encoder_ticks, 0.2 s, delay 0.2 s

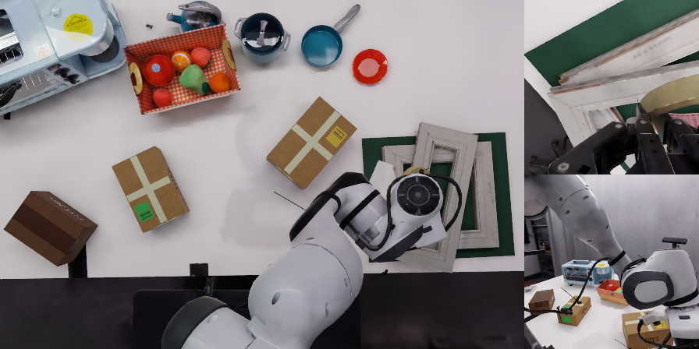R joints 15 34 -52 -128 20 155 66, 416 -399 135, -9 -31 -95, 92 -40 4, 12. Camera 441 -23 1165, 6 -2 -100, 0 -100 2
2220,2433,1454,588,2271,3809,2800,12

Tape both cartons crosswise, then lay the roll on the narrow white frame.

2207,2612,1431,639,2250,3922,2802,0
